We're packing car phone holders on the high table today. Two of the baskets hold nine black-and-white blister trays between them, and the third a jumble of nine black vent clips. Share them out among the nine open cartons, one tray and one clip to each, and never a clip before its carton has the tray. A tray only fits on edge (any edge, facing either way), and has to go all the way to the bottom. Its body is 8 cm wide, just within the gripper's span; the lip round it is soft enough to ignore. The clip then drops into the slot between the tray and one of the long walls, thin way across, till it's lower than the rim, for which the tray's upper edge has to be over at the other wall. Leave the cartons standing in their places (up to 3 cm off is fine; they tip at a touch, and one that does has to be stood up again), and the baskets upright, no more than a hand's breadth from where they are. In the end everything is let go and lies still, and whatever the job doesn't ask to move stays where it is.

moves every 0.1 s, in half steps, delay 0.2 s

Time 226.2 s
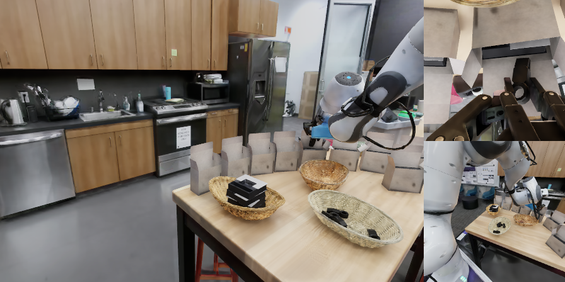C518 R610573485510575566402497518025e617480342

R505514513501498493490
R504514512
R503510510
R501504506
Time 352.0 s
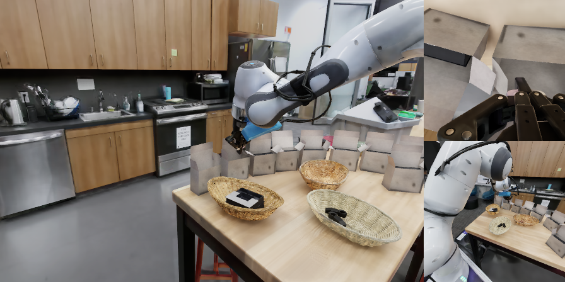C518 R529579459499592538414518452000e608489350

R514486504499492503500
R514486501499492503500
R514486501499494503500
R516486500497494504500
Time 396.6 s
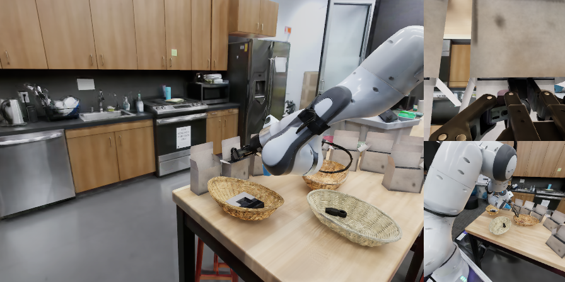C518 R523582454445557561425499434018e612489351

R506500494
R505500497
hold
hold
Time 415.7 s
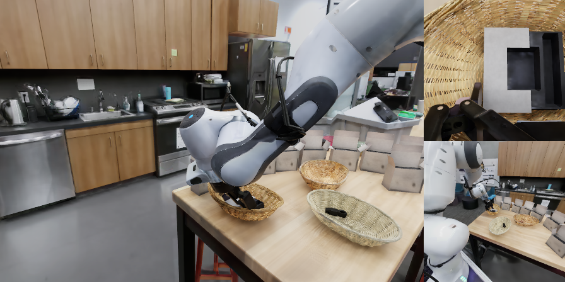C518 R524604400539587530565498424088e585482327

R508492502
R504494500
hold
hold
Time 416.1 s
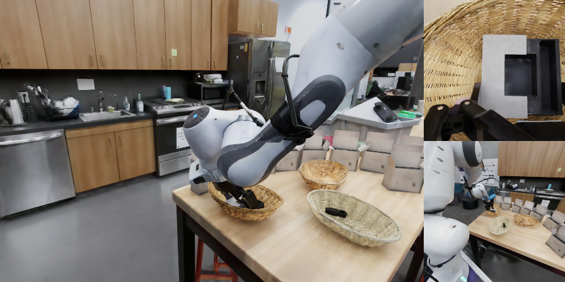C518 R525602401537587533566500425088e586481326

R496502500
R496504500
R496504502
R498504501
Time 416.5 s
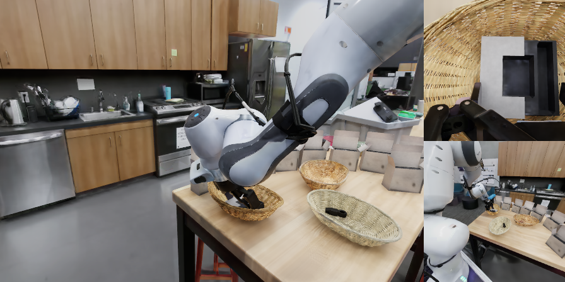C518 R525602400537587533566500425088e586480325

R499504503
R499504503
R498504501
R498504501
R496504502
R496502502
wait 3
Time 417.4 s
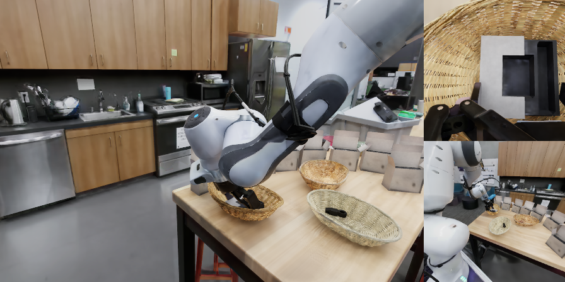C518 R525602400537587533566500425088e586480325

hold
hold
hold
hold
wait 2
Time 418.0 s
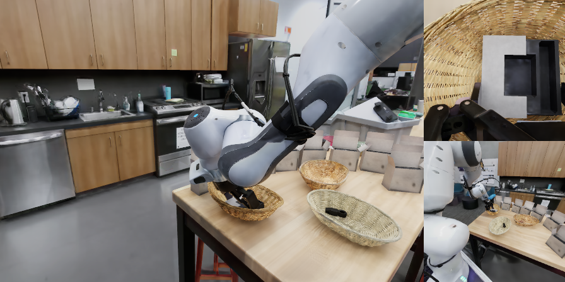C518 R525602401537587533566500425088e586480326

hold
R502500499499500498474
R502500499499500498474
R502500499499500498477
R504500498499500498486
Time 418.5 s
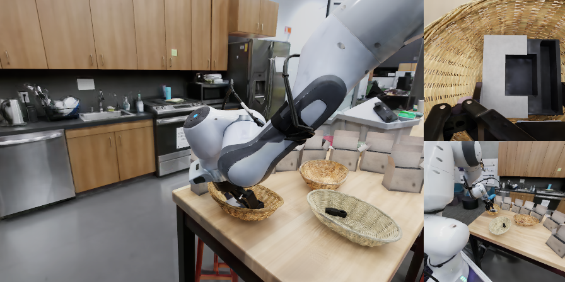C518 R525602401537587533566500425076e586481326

R505502497499500498490
R505502497499500498490
R505502497499500498490
R505500497
R503500496
hold
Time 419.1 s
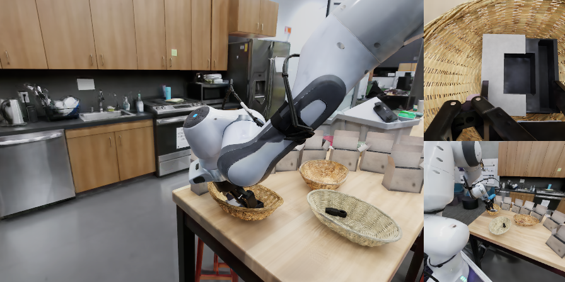C518 R525602401538587533566500425072e586481326

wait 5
R501492497
R500482500
R500460500
R500438500
R496414502
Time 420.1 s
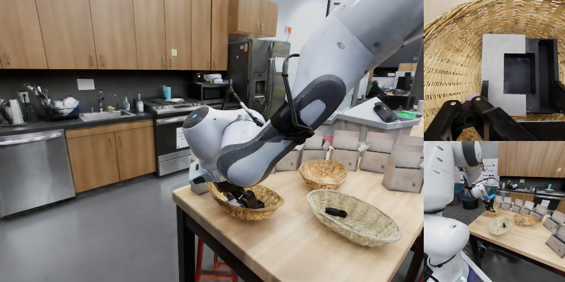C518 R525602400538586533566499425072e586480325

R496398502501500506490
R492400506503502514490
R490408507504504520490
R487426514508504532490
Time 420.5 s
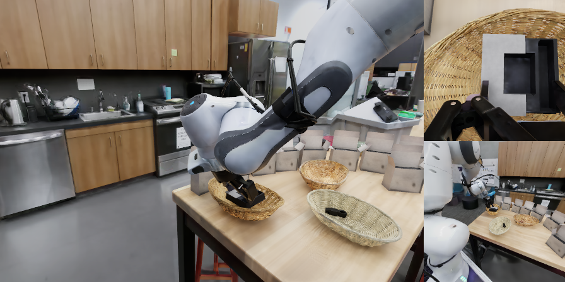C518 R524589402537586536566503425072e590477322

R484440520513504541490
R480454522515508549490
R482460521517512552490
R485464519517518552490
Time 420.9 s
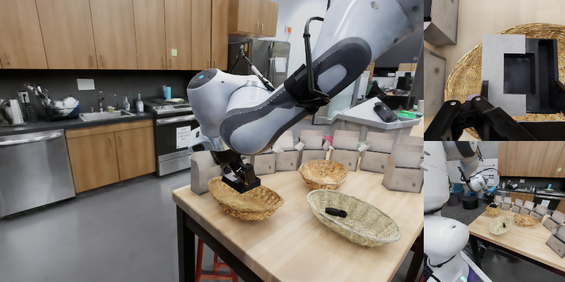C518 R520581406525588540564516425072e594474319

R487464518517522552490
R489464517517526552490
R489464517517528552490
R490464519514528552490
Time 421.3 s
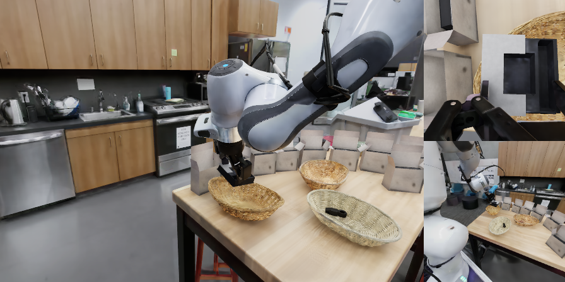C518 R517578409508589545550535421072e599471317

R490464519514528552490
R491462521512528552490
R490462519510528553490
R490462519508528553490
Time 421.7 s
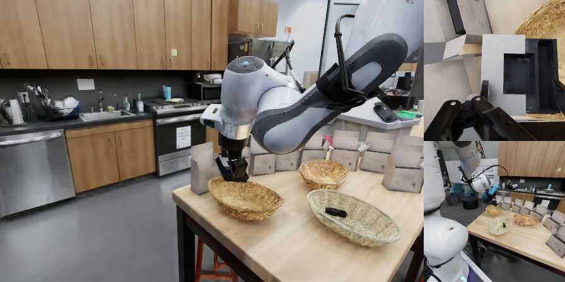C518 R514574412494586550529550418072e602470316

R490460519508528553490
R490460519506528554490
R489460517504526554490
R491462516502526555490
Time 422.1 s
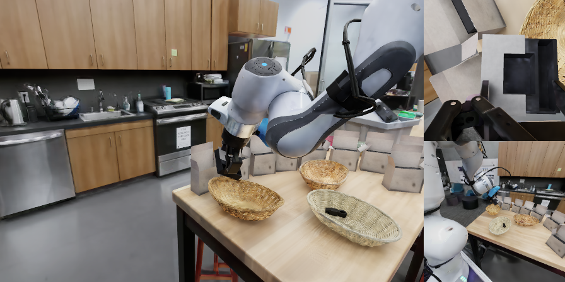C518 R511571416481581555505557418072e603470316

R491462516500524555490
R491464516498524556490
R489466517495524555490
R486470516493526554490
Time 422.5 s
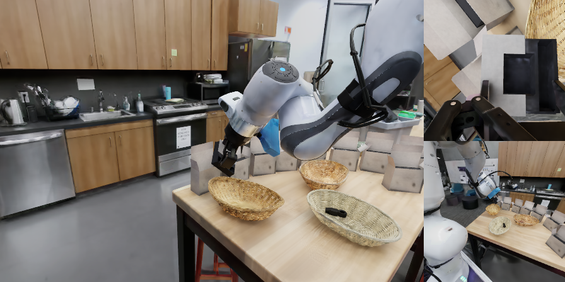C518 R509567418468574560480556420072e604470317

R481470519490526553490
R475472520490524553490
R473476517489520547490
R474480516489516540490
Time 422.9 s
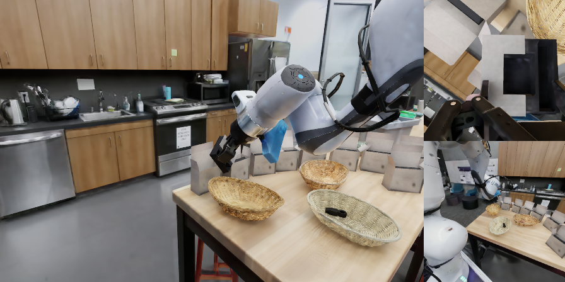C518 R509564420460567563457547423072e604470318

R474480516486516542490
R478484514487514539490
R480486513486512537490
R481484515483514541490
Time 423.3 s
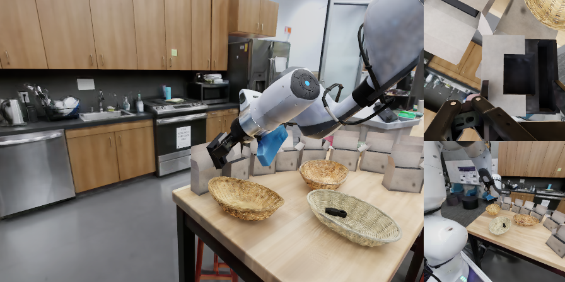C518 R506561422454560565442535426072e603471321

R482484517481518544490
R484484517481518544490
R486484516481518542490
R490488515484514534490
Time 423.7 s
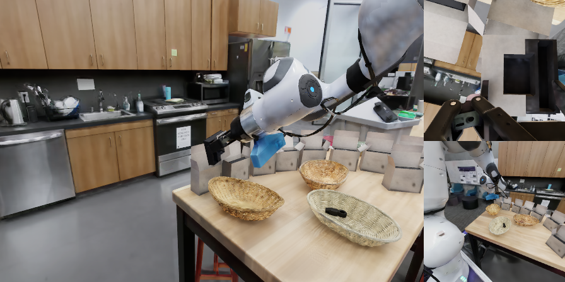C518 R504559424447554565431518430072e604472323

R494492510487510527490
R498496508491506516490
R500500504492504511490
R504502503494502506490
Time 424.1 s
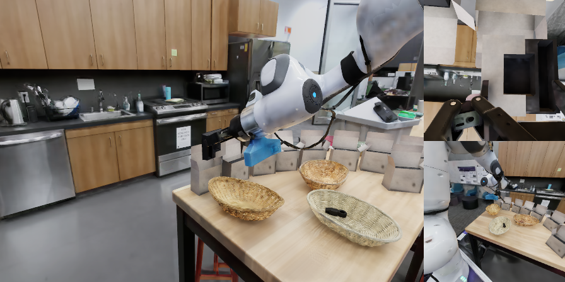C518 R502557426443549566426503433072e605473325

R504502503
R505502502
R505502502
R504502500
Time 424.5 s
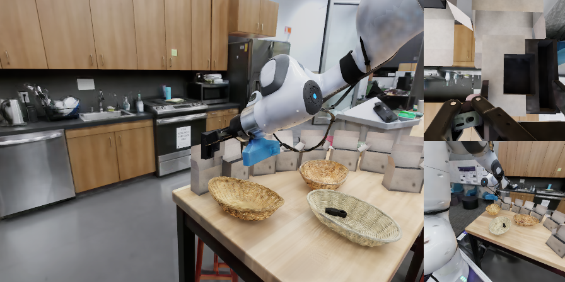C518 R502557426443549566425501434072e605473326

hold
hold
hold
hold
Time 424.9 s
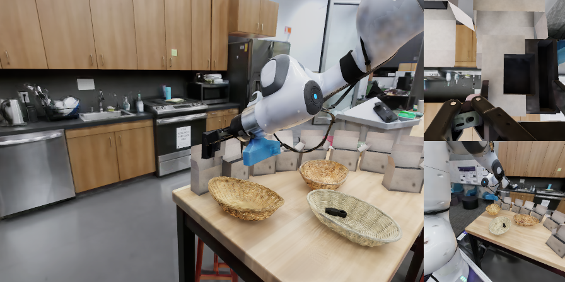C518 R502557426443549566425500434072e605473326

hold
hold
hold
hold
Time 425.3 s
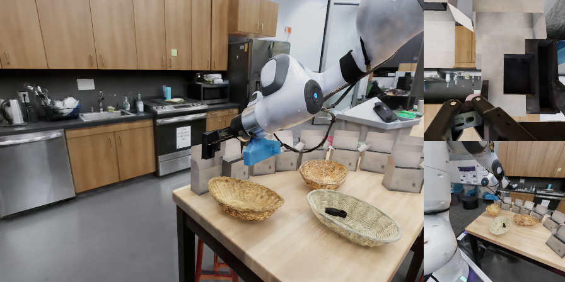C518 R502557426442550565425500434072e605473326

hold
R493506513
R485512524502502499490
R472524545503506496490
R462534561504508495490
R459544563506508494490
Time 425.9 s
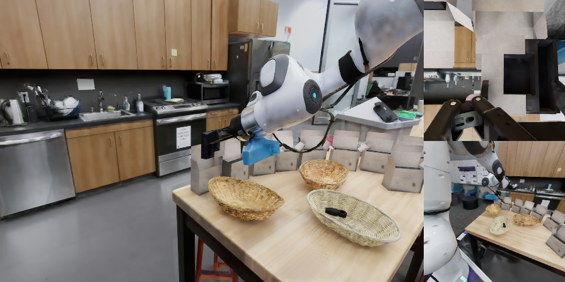C518 R501558428443550565424499434072e604474329

R461552559506506494490
R473554544505504493490
R484552529503504494490
R492548520503504494490
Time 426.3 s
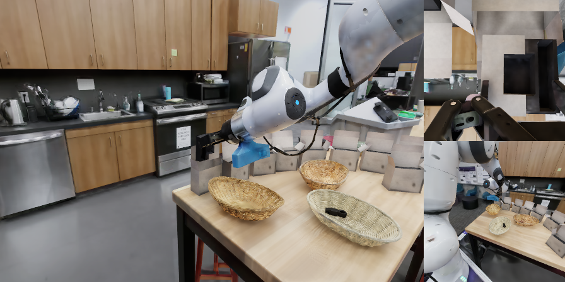C518 R496565435445551566423500436072e601479335

R496546514503504494490
R500542509501502493490
R501540506500502491490e496514518
R504536507500502491490
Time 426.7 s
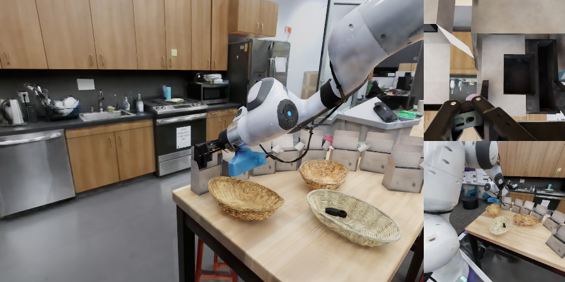C518 R496572436446552566423500437072e599482339

R506536508500502491490
R506526508501502493490
R508524507499502494490
R510522506498502492490
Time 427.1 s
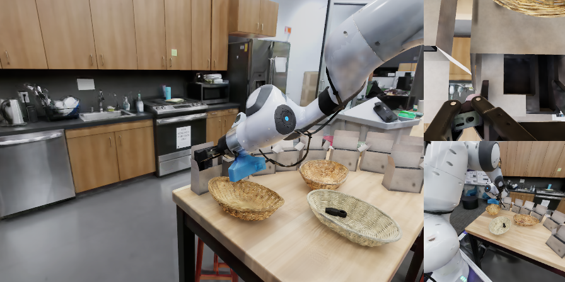C518 R496577436447555565423501436072e599484341

R511520508498502492490
R511518503498502492490
R510516497498502492490
R509514495498502492490
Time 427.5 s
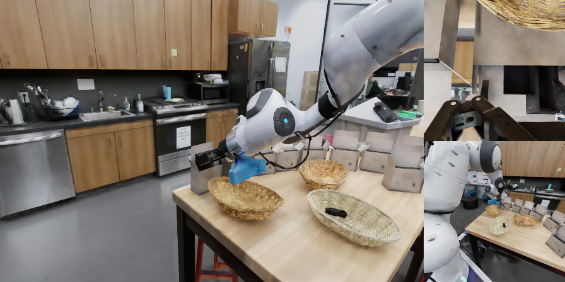C518 R497579436448557564423501437072e599485342

R507512492500500491490
R509512491500500491490
R509510491501500493490
R508508494501502493490
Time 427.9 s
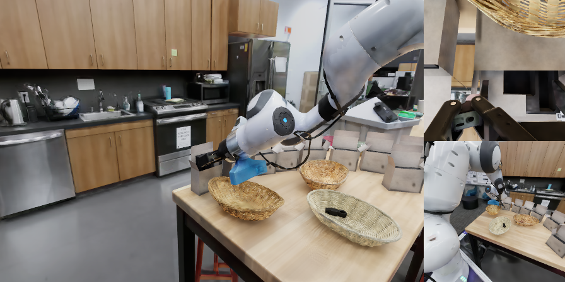C518 R497580435449558563423501437072e598485342

R509508495501502493490
R509506495502502495490
R510506497502502495490
R512506496502502495490
